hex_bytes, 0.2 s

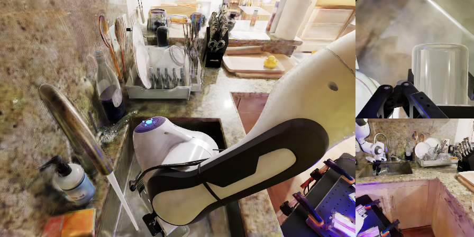R -5 576 151, 14 95 -29, -80 -7 -60, 66. Camera 669, 1 68 73, 100 -2 0

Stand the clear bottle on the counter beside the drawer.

7FF7FA7FF800800800B75
